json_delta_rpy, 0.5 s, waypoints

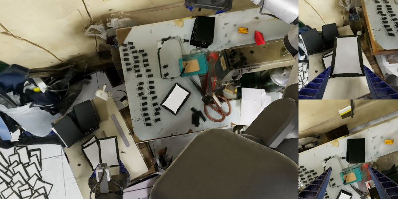R 372 -505 192, 15 -20 -97, -82 -57 -1, 83. L 268 110 55, 59 -48 -65, -64 -77 -2, 73. Camera 179 -5 1042, 14 -15 -98, -74 -67 0

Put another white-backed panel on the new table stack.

{"right": {"position": {"x": -0.1, "y": -0.1, "z": -0.1}}, "left": {"position": {"x": -15.0, "y": -201.1, "z": 3.5}, "rotation": {"roll": -1.7, "pitch": -0.5, "yaw": -29.8}, "grip": 0.60}}
